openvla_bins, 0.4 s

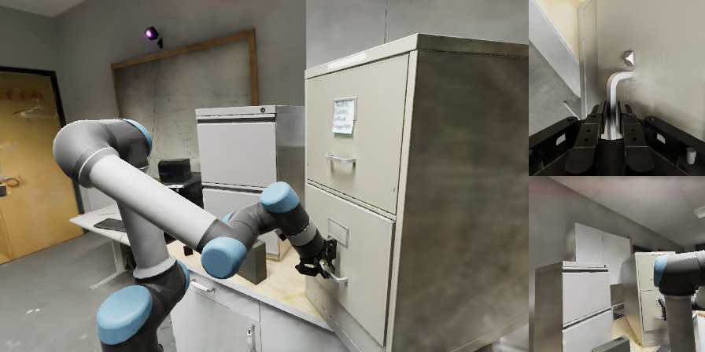R 170 257 725, 49 74 46, 77 -62 17, 14. Camera 650, -4 -97 -23

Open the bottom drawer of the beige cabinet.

110 130 121 128 128 128 43
